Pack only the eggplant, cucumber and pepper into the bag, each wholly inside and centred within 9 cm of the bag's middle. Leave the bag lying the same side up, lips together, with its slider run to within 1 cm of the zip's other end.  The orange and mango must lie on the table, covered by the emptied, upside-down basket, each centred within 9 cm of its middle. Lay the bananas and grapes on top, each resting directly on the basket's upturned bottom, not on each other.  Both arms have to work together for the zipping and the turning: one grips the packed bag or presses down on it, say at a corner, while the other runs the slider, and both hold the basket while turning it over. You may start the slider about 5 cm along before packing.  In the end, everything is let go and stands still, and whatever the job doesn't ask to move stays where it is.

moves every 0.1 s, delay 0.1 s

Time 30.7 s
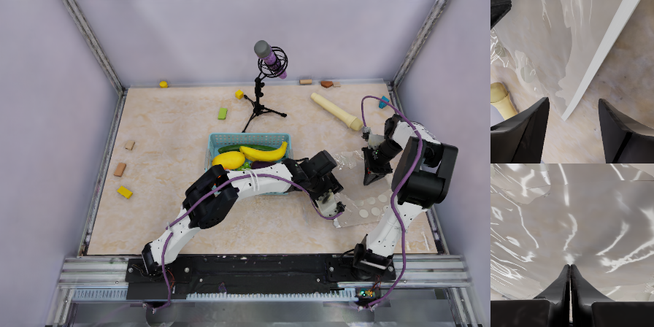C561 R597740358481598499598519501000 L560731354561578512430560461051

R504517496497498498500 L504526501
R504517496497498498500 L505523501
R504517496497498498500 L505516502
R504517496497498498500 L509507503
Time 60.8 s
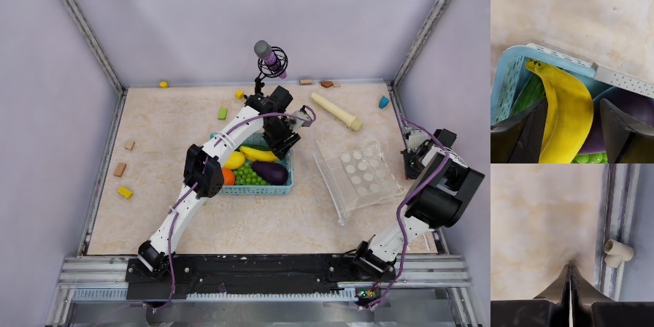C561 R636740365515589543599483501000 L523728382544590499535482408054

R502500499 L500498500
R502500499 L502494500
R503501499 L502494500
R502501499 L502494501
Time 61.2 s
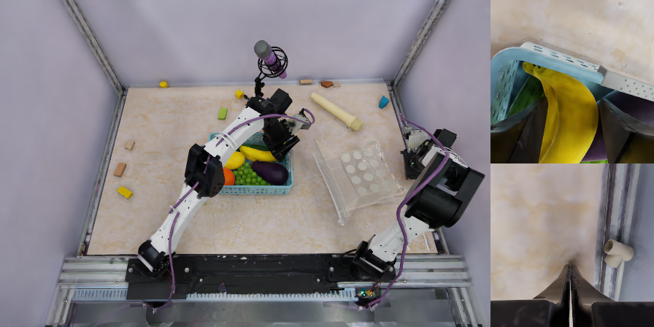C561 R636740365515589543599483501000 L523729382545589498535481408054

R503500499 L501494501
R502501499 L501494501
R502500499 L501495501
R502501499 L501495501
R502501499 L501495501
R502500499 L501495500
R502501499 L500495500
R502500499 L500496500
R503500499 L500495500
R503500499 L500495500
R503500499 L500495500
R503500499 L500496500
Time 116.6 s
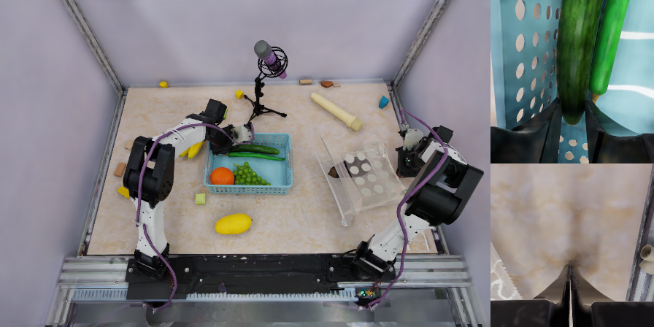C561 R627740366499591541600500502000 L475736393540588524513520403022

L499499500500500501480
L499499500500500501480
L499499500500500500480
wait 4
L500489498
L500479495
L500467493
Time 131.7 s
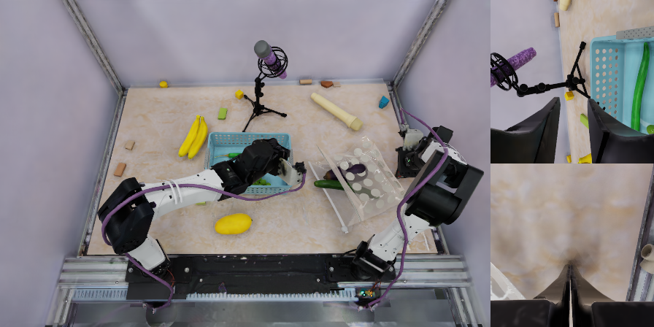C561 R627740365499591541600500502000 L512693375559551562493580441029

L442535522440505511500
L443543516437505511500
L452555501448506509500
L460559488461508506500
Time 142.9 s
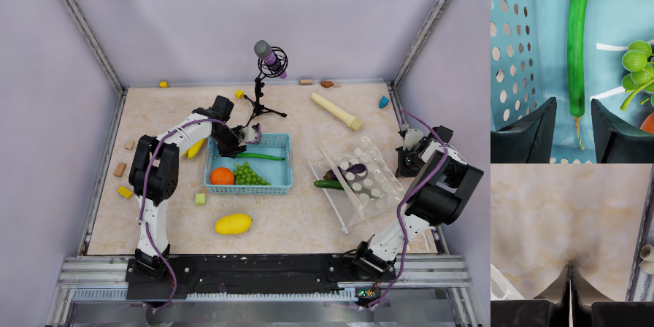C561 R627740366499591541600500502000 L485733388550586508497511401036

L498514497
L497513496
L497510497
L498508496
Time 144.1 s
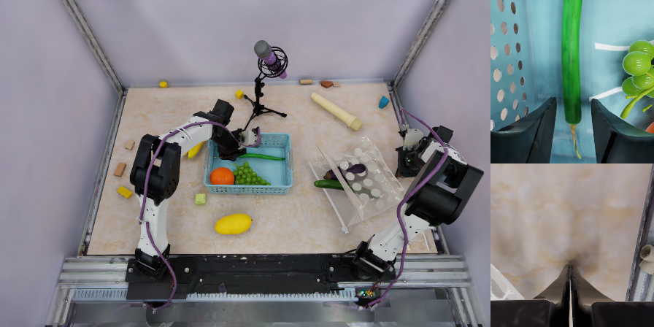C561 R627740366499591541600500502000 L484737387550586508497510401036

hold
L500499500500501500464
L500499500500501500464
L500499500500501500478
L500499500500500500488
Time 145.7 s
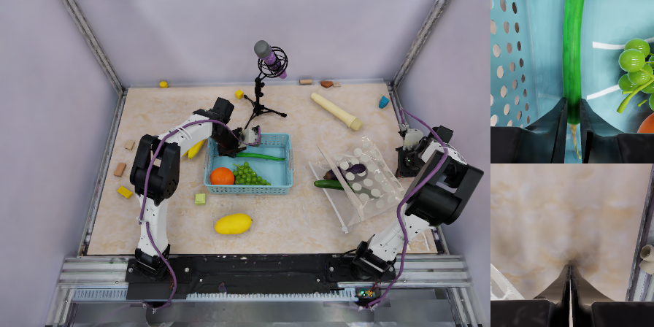C561 R627740366499591541600500502000 L484732386549587506497508400013

L506417487
L507418481502500500490
L508424477
L513443469508505500490
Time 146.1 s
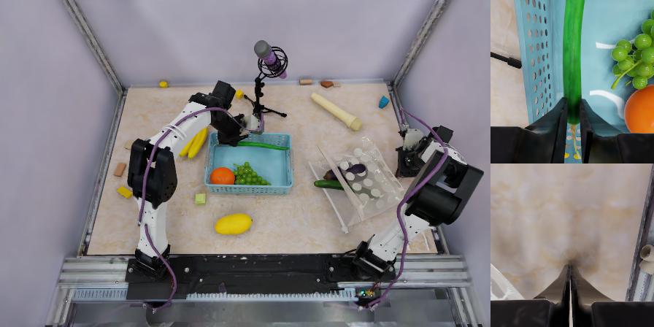C561 R627740366499591541600500502000 L488712386550586508496512401013

L515460465515509500490
L517474462522513500490
L522478470529515498490
L527479481534516495490
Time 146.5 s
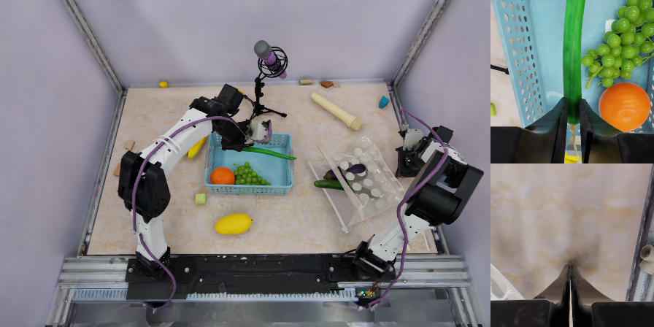C561 R627740366499591541600500502000 L492707371549587511483521404013

L530480487536516494490
L532478490537516493490
L533476490538516493490
L534475490538516492490
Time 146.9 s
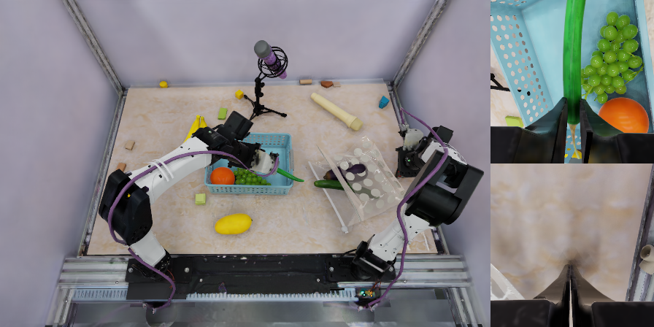C561 R627740366499591541600500502000 L500708362553582522466545417013

L534473489538516492490
L534473490538515491490
L534472490538515491490
L534477494533512491490
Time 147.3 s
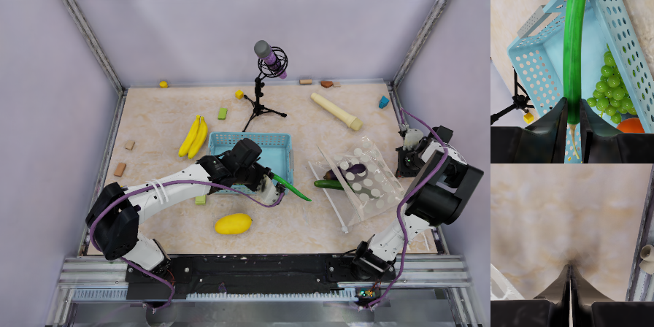C561 R627740366499591541600500502000 L508709353560573532452566442013

L536480499527508491490
L538487506520504491490
L539498510514500492490
L527503510509498494490
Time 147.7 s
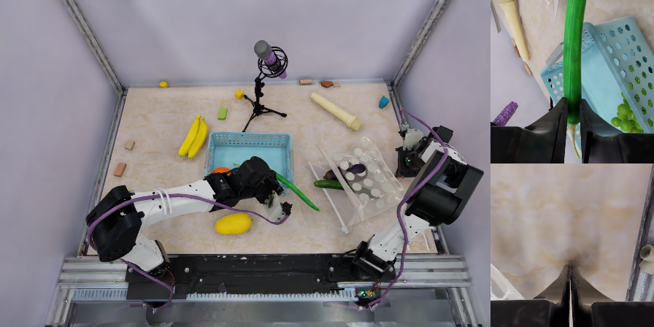C561 R627740366499591541600500502000 L518710350567564538450576459013

L517496509507498494490
L509483508507498493490
L507480507506498493490
L505483506505498494490
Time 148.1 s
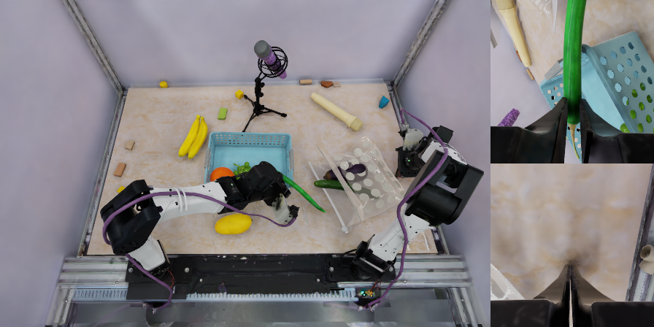C561 R627740366499591541600500502000 L521713351566564539450577460013

L504484505505498494490
L504485504504499495490
L503488502503499496490
L501492500
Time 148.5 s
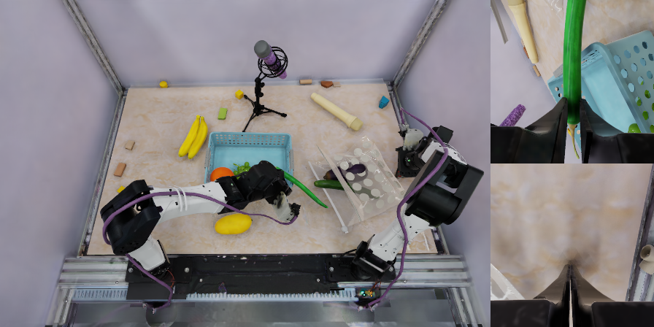C561 R627740366499591541600500502000 L523711353568560542453580462013

L500494499
L499496499
L499498499
hold
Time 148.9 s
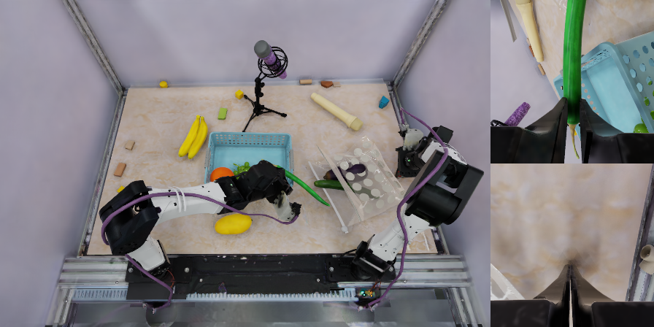C561 R627740366499591541600500502000 L523708353569558543455581463013

L499503499
L499503499
L499503500
hold
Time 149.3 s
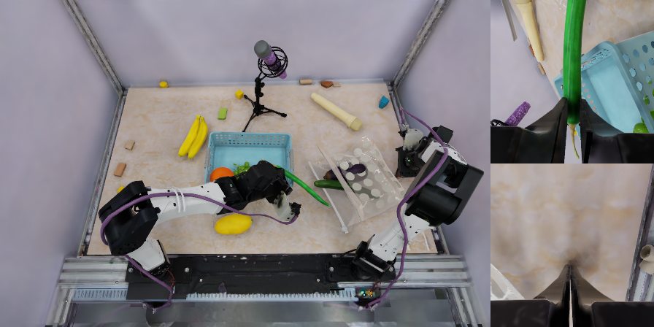C561 R627740366499591541600500502000 L523709353569558543455581463013

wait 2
L514504500
L529507501499501501490
L529507501
L537509503498500501490
L537511504498499501490
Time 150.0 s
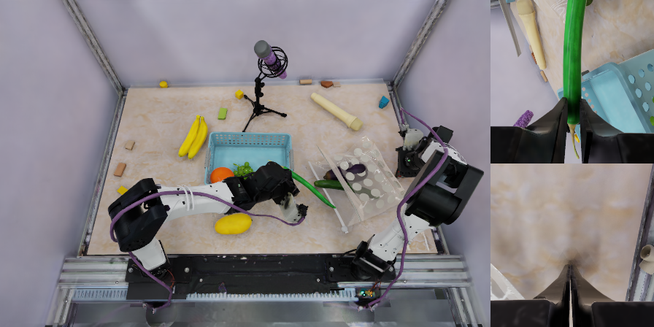C561 R627740366499591541600500502000 L530710352569559541453581464013

L531507505
L533511504497498501490
L533514503497498502490
L541513505497498502490
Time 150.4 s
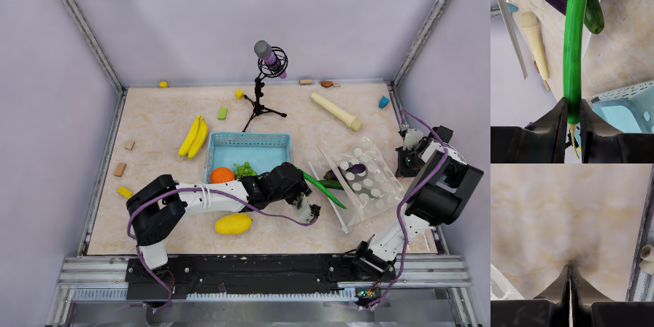C561 R627740366499591541600500502000 L540711353570558541454581464013

L540517503497499502490
L526518501497499503490
L520519502497501502490
L518518504498502500490
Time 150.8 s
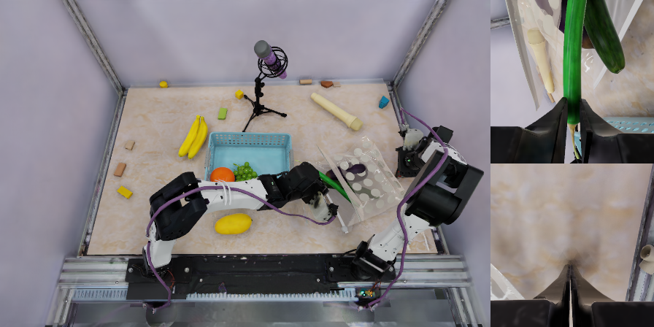C561 R627740366499591541600500502000 L550714353571558540453581464013

L517515504
L518514504499503498490
L519510504499503497490
L520506504500504496490
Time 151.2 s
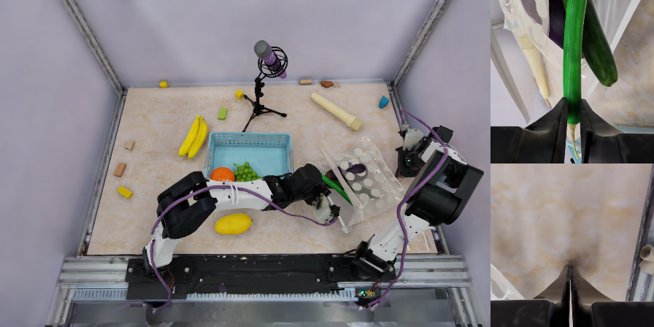C561 R627740366499591541600500502000 L553718354570559539452580464013

L518503504500503496490
L516504504500504497490
L516505504500504497490
L518506505501504497490
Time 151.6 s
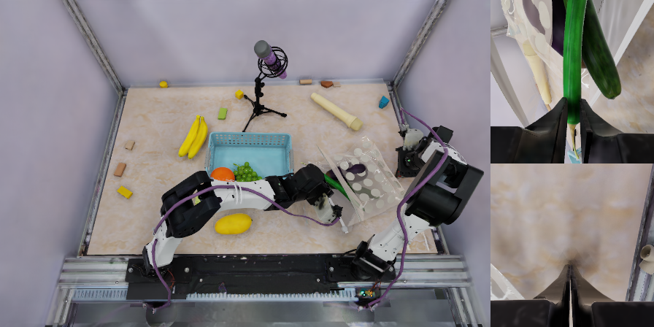C561 R627740366499591541600500502000 L556718354573558537454581465013

L518507505501504497490
L515506505501503497490
L512504505500502498490
L510502504
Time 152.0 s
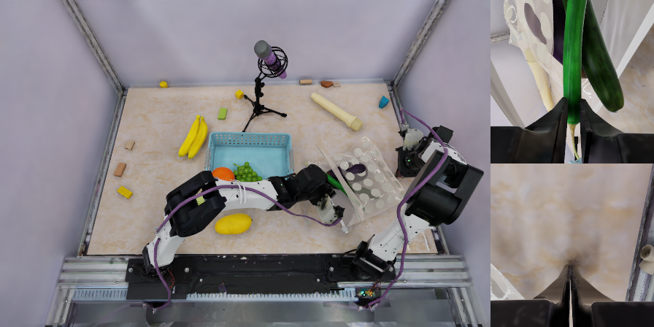C561 R627740366499591541600500502000 L558720354574557536454582466013

L509501504
L508504504
L507505504
L506504503
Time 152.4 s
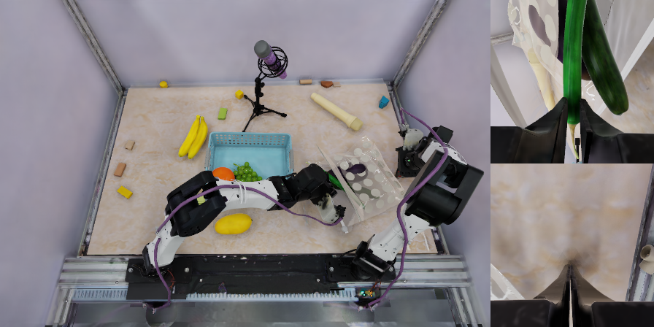C561 R627740366499591541600500502000 L560719354575556536455583466013

L503503501
L502500501
hold
hold
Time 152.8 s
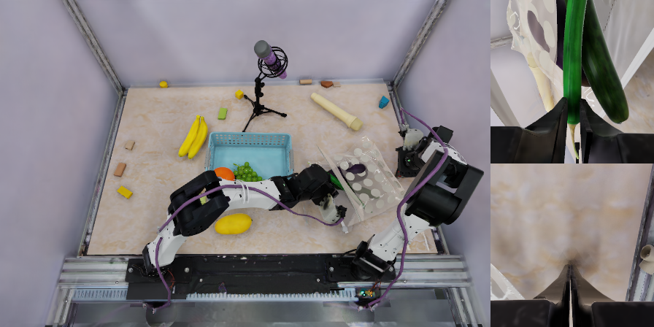C561 R627740366499591541600500502000 L561720354576556535455583466013

hold
L499501501
L499501501
L499501501
L499501501
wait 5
L501501501503499497490
L503502502505497494490
L504504502507496491490
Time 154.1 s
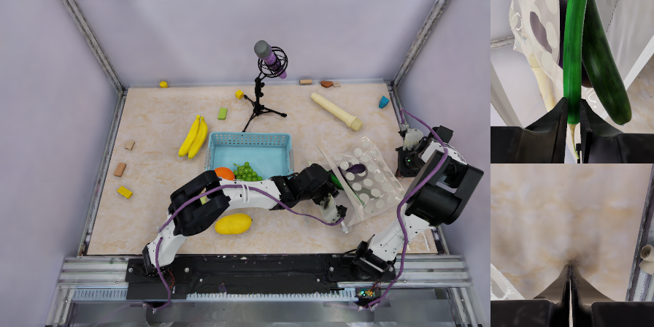C561 R627740366499591541600500502000 L562719355577553536457584468013

L503508500508495491490
L503509501508494491490
L505504499509494490490
L504500497507495492490
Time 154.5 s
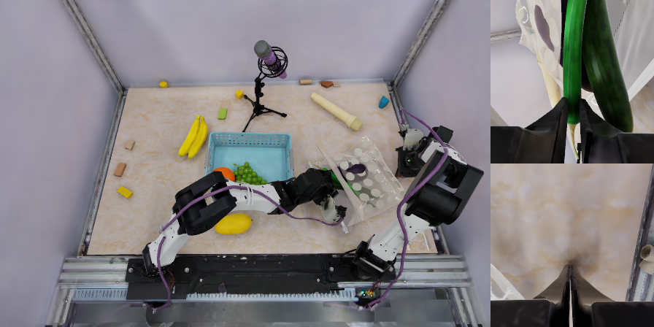C561 R627740366499591541600500502000 L563722357579544543465589472013

L502497495505497494490
L500497496503498497515
L498498496502498498515
L497502495501499500513
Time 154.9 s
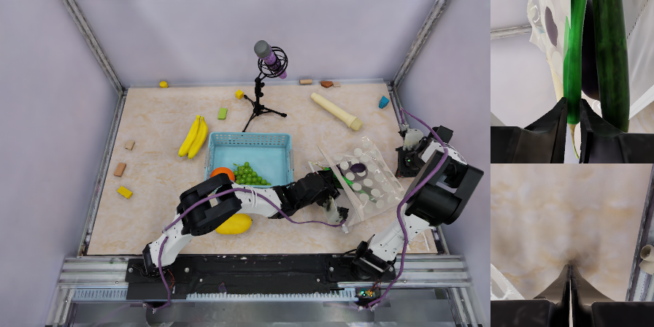C561 R627740366499591541600500502000 L564721357581538546471592475025

L497503494
L498504494
L499502495
L500499498
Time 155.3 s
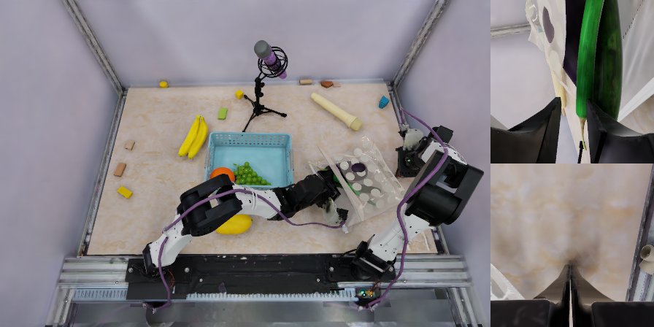C561 R627740366499591541600500502000 L564722356580538546470592475027

hold
L499498501
L499498501
L499498501
L499498501
L500498501
L500497501
L500497501
L500497501
L500497501
L500497500
L500497500
L500498500
L500498500
L500498500
L500498500
L500498500
L501498500
L501498500
L501498500
L500498500
L500498500
L501498500
L500498499
L500498500
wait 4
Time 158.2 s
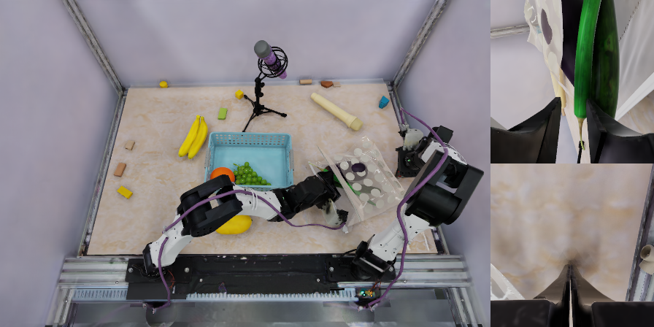C561 R627740366499591541600500502000 L563722356580538546470592475027

hold
L493497496
L486495491
L480493488
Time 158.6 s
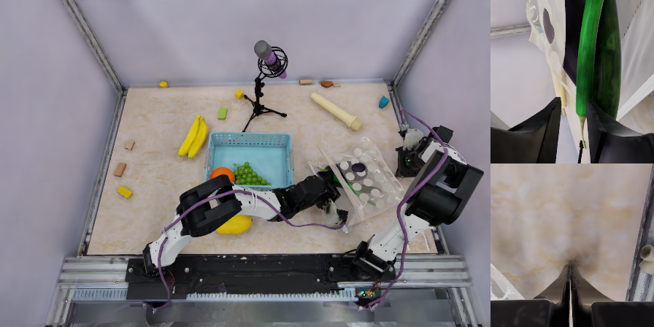C561 R627740366499591541600500502000 L562722355580539546470592475027

L478491487
L482488480
L485488473
L488486465
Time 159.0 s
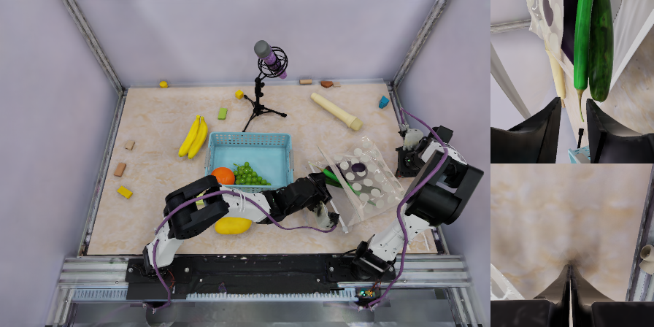C561 R627740366499591541600500502000 L555718350580540546469592475027

L489486461
L496506462499504504510
L502528463499509511510
L506548469498512516513
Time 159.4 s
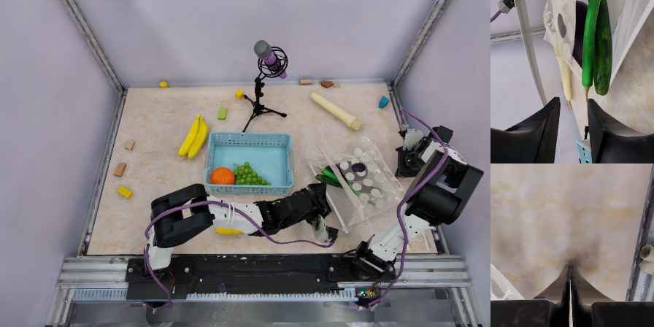C561 R627740366499591541600500502000 L554712338583537542469593478036

L507562471498514520507
L510565480498511517505
L512566488498507514500
L510550493498504509500
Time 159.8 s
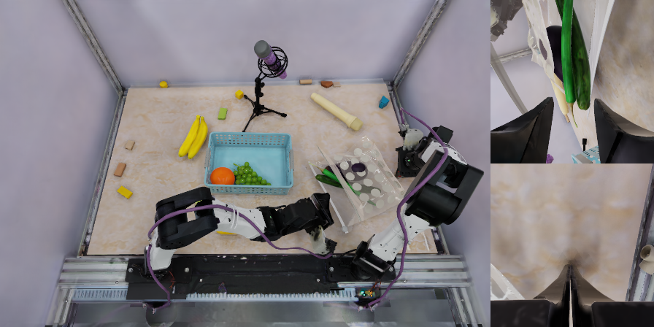C561 R627740366499591541600500502000 L556724333581548534456588481042

L508531495499503505500
L507517496499502503500
L507513496
L507513496
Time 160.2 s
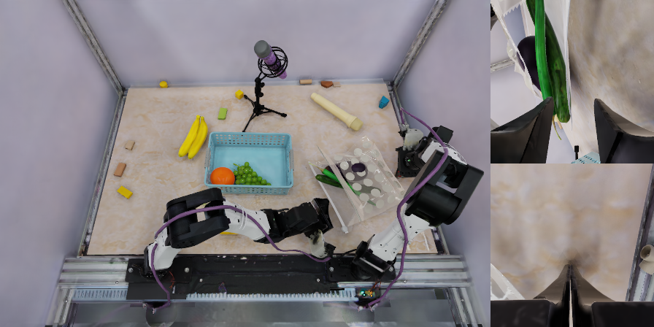C561 R627740366499591541600500502000 L556728332580550533453586481042

L505515496
L504517496499502503500
L501515496499501503500
L500509498
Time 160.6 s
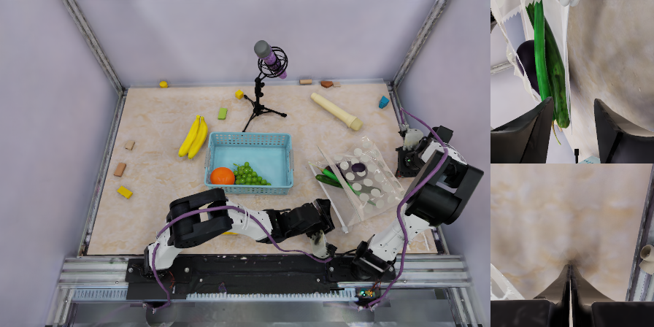C561 R627740366499591541600500502000 L557731332579552532451585481042

L501501499
L501498500
L500498501
hold
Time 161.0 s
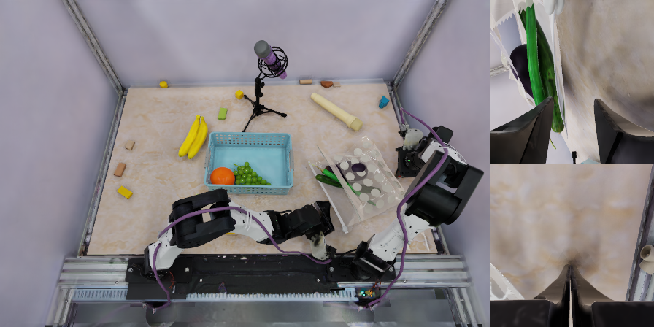C561 R627740366499591541600500502000 L558732331579552532451585481042

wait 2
L504500503
L509501505
L518505508
L522512510
L523518511
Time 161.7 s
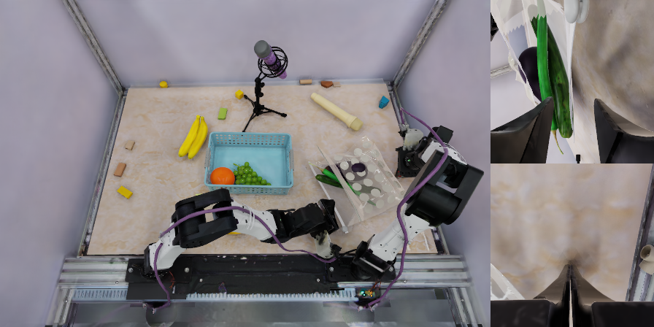C561 R627740366499591541600500502000 L564730333581550532454587482042

L522521512500500503500
L516506510499500506492
L512491509498500508492
L506475508497500510485
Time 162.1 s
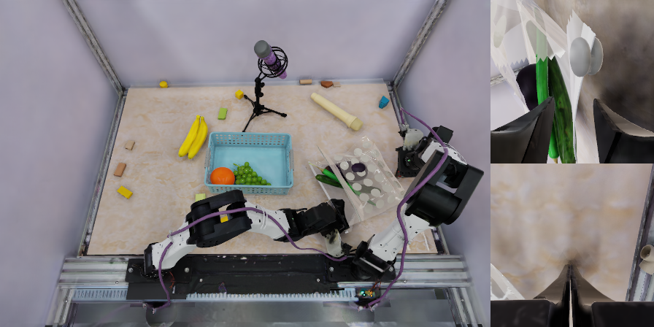C561 R627740366499591541600500502000 L571733334580552531451585482035

L504467508496500511491
L502466509495500513492
L508455509495499511500
L513448509495498508500
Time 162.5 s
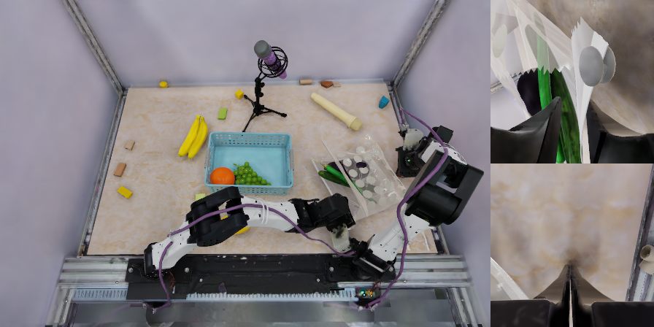C561 R627740366499591541600500502000 L573726337572564528439577480025

L515452506494498508500
R498501499 L512473499494499506500
R495502496 L504495497496500505500
R493502496498501503500 L495514495496500506500
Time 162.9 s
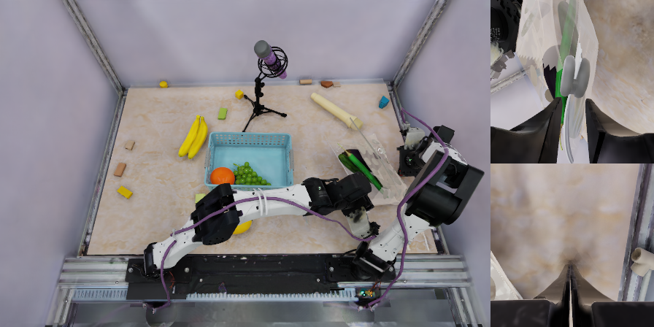C561 R628739366501591542600498502000 L580708340571565529439576478025

R496501499 L492522495496500507500
R498500501 L494519496497500506500
R499500502 L495516496497500504500
R500500502 L496513497498499503500
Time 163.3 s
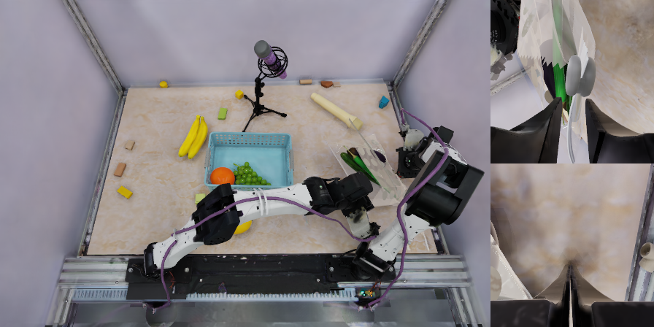C561 R627740365499591541600501501000 L578712339568568527436573476025

R501500502 L497508498
R501500502 L498505499
R501500502 L498505499
R501500502 L498503500
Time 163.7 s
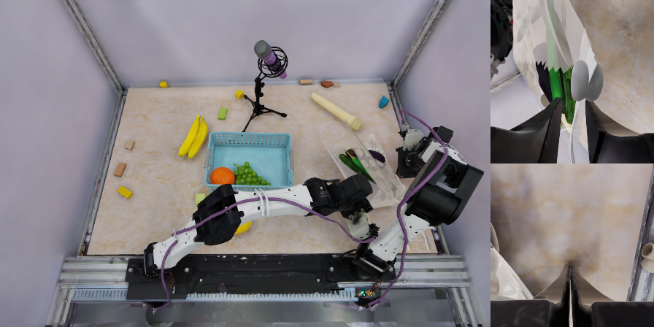C561 R626740365499591541600501501000 L578713339567569526435572475025

R502500501 L499502501
R502500501
L500498502
L500498502
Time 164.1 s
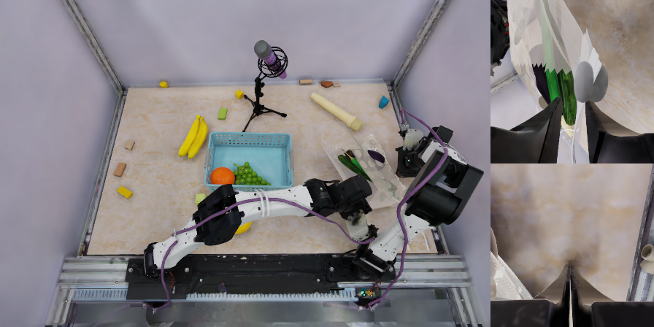C561 R627740366499591541600500501000 L578714338566570526435571475025

L501498501
L501498501
L501498501
L501498501
L501498501
L501498501
L501498501
hold
L501498501
L501498501
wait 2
L496510499501500497500
L491521497502500494500
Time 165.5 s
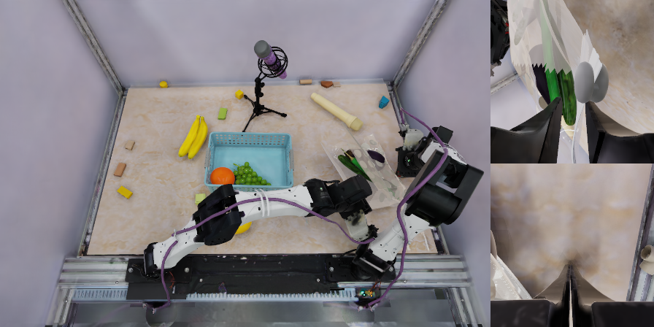C561 R627740366499591542600500501000 L578715338566570526435571475025

L490519497502500494500
L495505495503502495500
L500500500500500500500
L500500500
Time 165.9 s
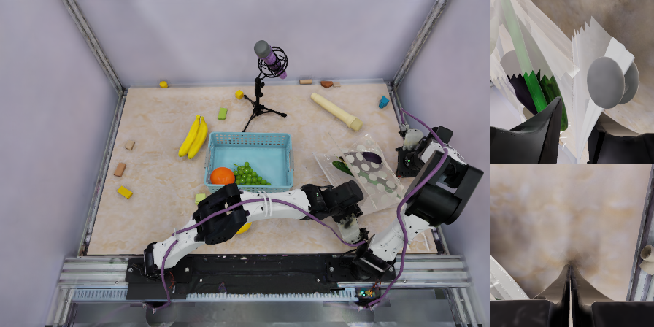C561 R627740366499591542600500501000 L573728339563573526433569472025

R501500499 L502492501
L502494501
hold
hold
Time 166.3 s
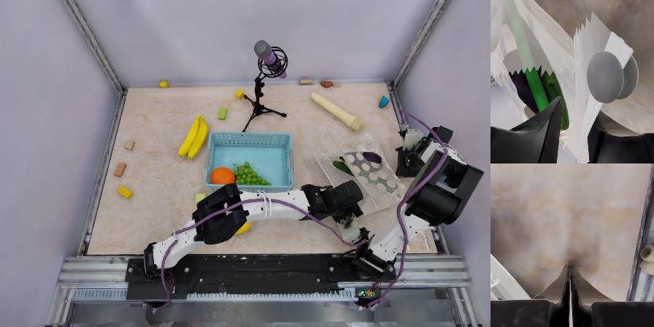C561 R627740366499591542600500501000 L574725339564572527434570472025

hold
hold
hold
hold
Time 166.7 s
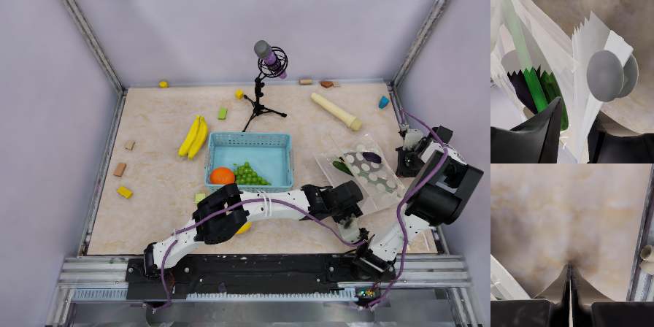C561 R627740366499591542600500501000 L574726339564572526433569472025

hold
hold
hold
R500485499 L500499500500500500476
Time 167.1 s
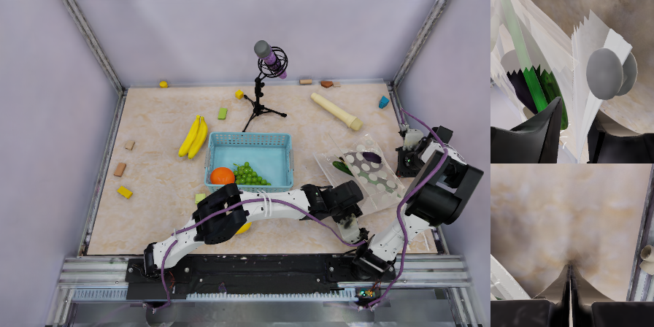C561 R627740366499591542600500501000 L574726339563573526433569472025

R500470500 L500499501500500500476
R500466500 L500499500500500500486
R500455501 L498503500
R501450503 L497504500
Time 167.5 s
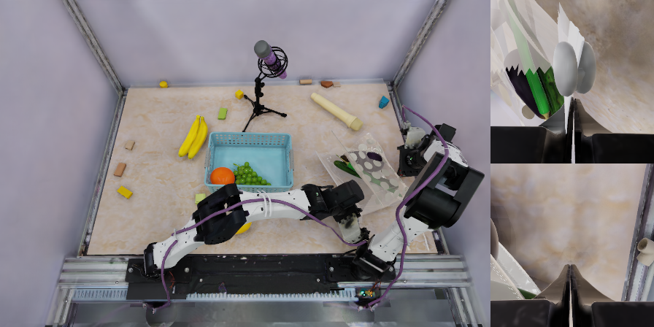C561 R626734365499591541600501501000 L575724339564572527433570473002

R501454504 L497504500
R501451503 L497504500
R500450501 L498504499
R499456501 L498504499
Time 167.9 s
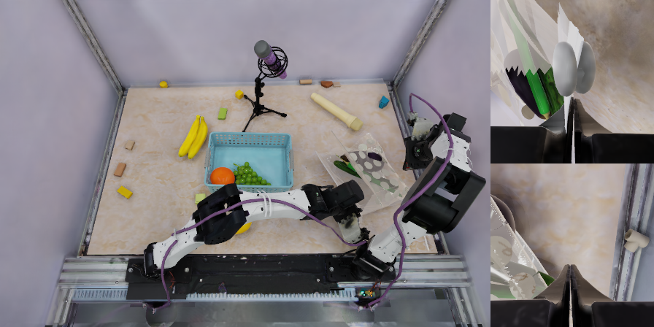C561 R627722365499591541600500501000 L575724339564572527433570473002

R500452501 L496505506
R499450499 L493507513
R499455499 L493507513
R499466500 L496510516500502499500
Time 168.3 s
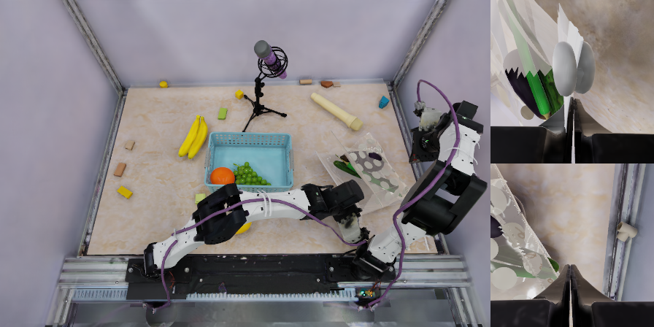C561 R627710366499591542600500501000 L574725340564572526433569473002

R497481498 L499513518501504497500
R498489498 L508516516503507493500
R499489501 L518514514505510489500
R501488503 L525512510506511486500
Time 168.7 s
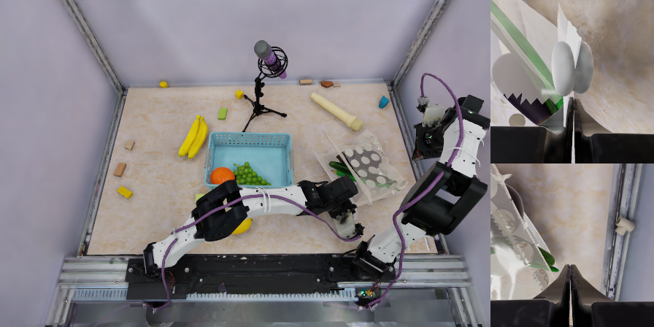C561 R626708365498592540600501501000 L573729344566571525434571474002

R502488504 L527510506505512486500
R502489504503500498500 L525506502505512486500
R501492503 L521500499504511489500
R500496501 L518499498504510490500
